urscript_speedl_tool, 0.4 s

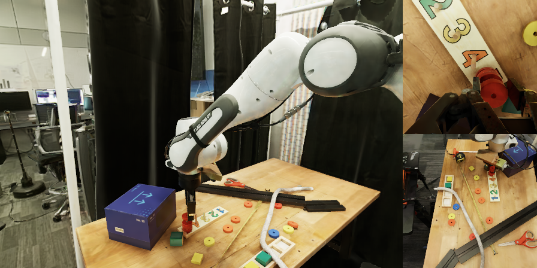R -49 465 694, 0 100 0, 13 0 -99, 34. Camera 537, -1 24 97, 100 2 0

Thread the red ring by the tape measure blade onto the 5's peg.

speedl(in_tool([-0.003, -0.004, 0.034, 0.00, 0.00, 0.00]), a=5)
rq_move(180)
